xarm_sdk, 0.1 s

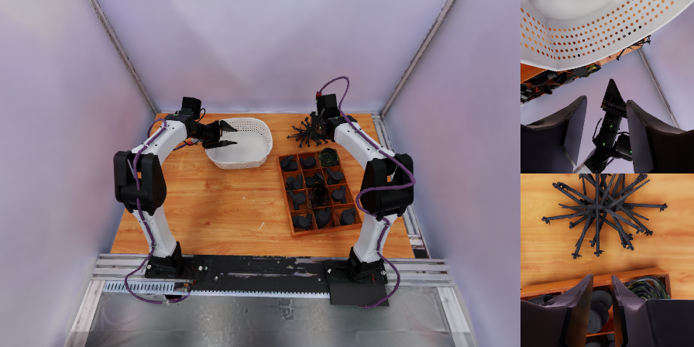R 499 -201 137, 69 1 -73, 2 -100 1, 20. L 457 130 169, 37 -58 -72, 90 3 43, 39. Camera -110 -2 853, 51 3 -86, 2 -100 -2
right.set_servo_cartesian([498.9, -200.9, 137.1, 179.5, -43.4, 1.5])
right.set_gripper_position(187)
left.set_servo_cartesian([456.6, 129.8, 169.2, 149.2, 32.5, 74.0])
left.set_gripper_position(373)

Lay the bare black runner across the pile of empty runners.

right.set_servo_cartesian([490.1, -201.0, 150.2, 179.3, -43.6, 0.4])
right.set_gripper_position(194)
left.set_servo_cartesian([456.7, 129.8, 169.2, 149.2, 32.5, 74.1])
left.set_gripper_position(380)
